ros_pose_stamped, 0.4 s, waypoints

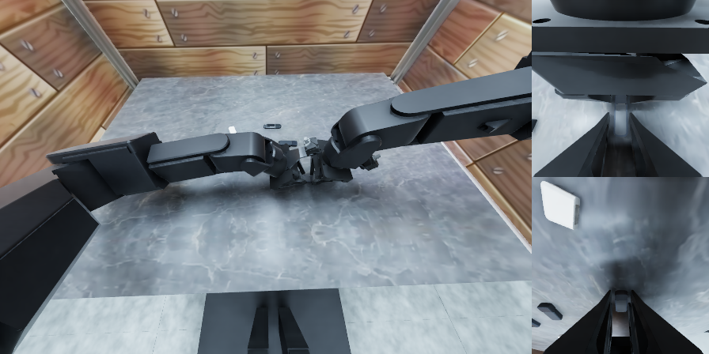R 414 -108 14, 1 19 -98, -100 1 -1, 28. L 416 -72 13, 2 -75 -67, -100 -1 -1, 28. Base. Camera 218 24 367, 49 0 -87, -1 -100 -1
right_pose: {position: {x: 0.4144, y: -0.1085, z: 0.0137}, orientation: {x: -0.702, y: 0.706, z: 0.063, w: 0.069}}
right_gripper: {position: 0.0279}
left_pose: {position: {x: 0.4159, y: -0.0724, z: 0.0130}, orientation: {x: 0.647, y: -0.643, z: 0.295, w: 0.282}}
left_gripper: {position: 0.0276}
base: {forward: 0.0000, left: 0.0000, turn_left: 0.000}

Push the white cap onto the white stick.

right_pose: {position: {x: 0.4121, y: -0.1078, z: 0.0146}, orientation: {x: -0.700, y: 0.708, z: 0.070, w: 0.065}}
right_gripper: {position: 0.0299}
left_pose: {position: {x: 0.4151, y: -0.0730, z: 0.0225}, orientation: {x: 0.644, y: -0.646, z: 0.296, w: 0.285}}
left_gripper: {position: 0.0296}
